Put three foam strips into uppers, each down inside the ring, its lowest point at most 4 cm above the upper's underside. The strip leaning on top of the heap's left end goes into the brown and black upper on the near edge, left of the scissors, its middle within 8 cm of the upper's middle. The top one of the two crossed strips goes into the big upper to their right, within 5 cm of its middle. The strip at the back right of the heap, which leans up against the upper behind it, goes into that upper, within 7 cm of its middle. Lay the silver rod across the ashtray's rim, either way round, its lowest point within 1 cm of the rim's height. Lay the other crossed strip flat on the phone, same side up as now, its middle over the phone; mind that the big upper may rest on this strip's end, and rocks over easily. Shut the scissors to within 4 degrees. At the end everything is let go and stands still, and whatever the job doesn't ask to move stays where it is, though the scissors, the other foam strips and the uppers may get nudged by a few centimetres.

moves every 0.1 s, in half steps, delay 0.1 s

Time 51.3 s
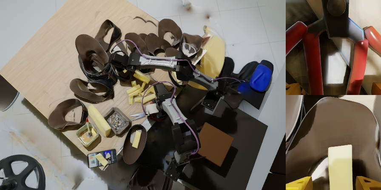C575 R464798384463580546578501562037 L522812312486599497470499595062

R520436478
R513426476
R511420476498498506500
R509414476498498510500
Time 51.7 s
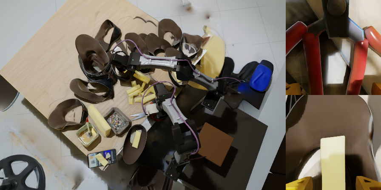C575 R468799383468583545578496562037 L522812312486599497470499595062

R505412476498498510500
R503410474500496512500
R505414472500498512500
R505414472498498512500
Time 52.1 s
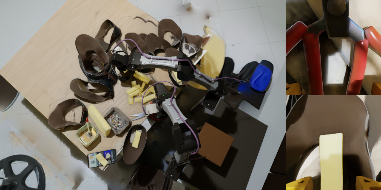C575 R469796383468583545578496562037 L522812312486599497470499595062

R507420474498498510500
R508430478498498508500
R506436482498500508500
R504436482498500510500
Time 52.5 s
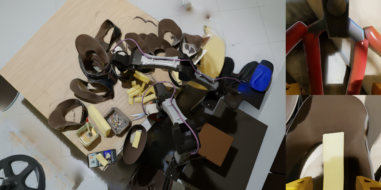C575 R469794381468583545578496563037 L522812312486599497470499595062

R502436482498500510500
R500434482498500512500
R500438486500500512500
R498450490500498510500
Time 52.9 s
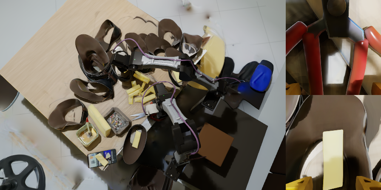C575 R470791380467583545578497563037 L522812312486599497470499595062

R498472496
hold
R500518500
R502520500
